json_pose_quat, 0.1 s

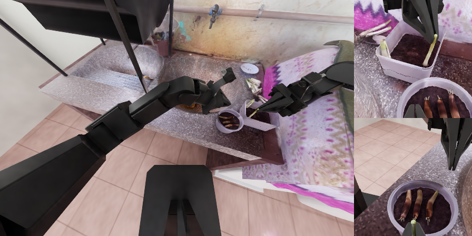R 418 -268 112, -26 92 -30, 96 27 1, 2. L 441 -157 113, -1 -93 -38, -100 1 0, 1. Base. Camera 217 26 398, 50 0 -87, 0 -100 0
{"right": {"position": [0.418, -0.268, 0.112], "rotation": [0.468, -0.485, -0.645, -0.360], "gripper": 0.002}, "left": {"position": [0.441, -0.157, 0.113], "rotation": [0.397, 0.583, -0.591, 0.392], "gripper": 0.001}, "base": [0.000, 0.000, 0.000]}

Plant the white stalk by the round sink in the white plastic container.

{"right": {"position": [0.421, -0.268, 0.113], "rotation": [0.467, -0.485, -0.645, -0.362]}, "left": {"rotation": [0.397, 0.583, -0.591, 0.391]}}
